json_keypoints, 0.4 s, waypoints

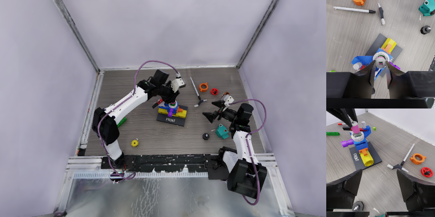R 268 -233 175, 66 74 -14, 75 -66 1, 88. L 322 -27 201, 25 -67 -70, -94 -35 -1, 26. Camera -164 11 956, 49 2 -87, -1 -100 -3
{"right": {"points": [188.6, -321.9, 191.8, 227.3, -197.3, 174.3, 308.2, -269.2, 175.9]}, "left": {"points": [291.5, 53.7, 284.4, 300.4, -34.6, 200.4, 343.8, -18.5, 200.8]}}

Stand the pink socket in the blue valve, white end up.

{"right": {"points": [188.6, -321.9, 191.8, 227.0, -197.0, 174.4, 308.5, -269.5, 175.9]}, "left": {"points": [292.5, 51.3, 262.1, 313.0, -31.5, 177.1, 332.0, -24.3, 177.2]}}
